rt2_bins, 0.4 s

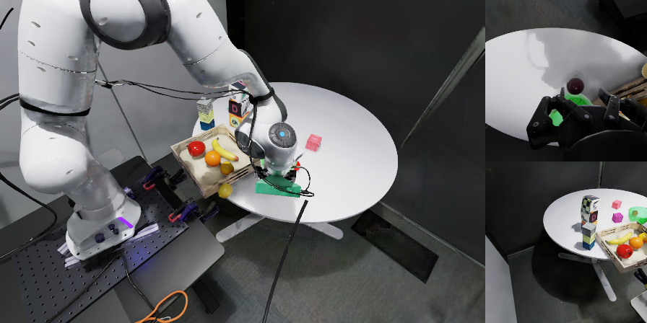R 494 -249 65, 24 17 -96, -61 79 -1, 83. Camera 55 -542 758, 46 48 -75, 73 -69 0

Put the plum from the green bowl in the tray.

0 128 128 128 128 128 127 16
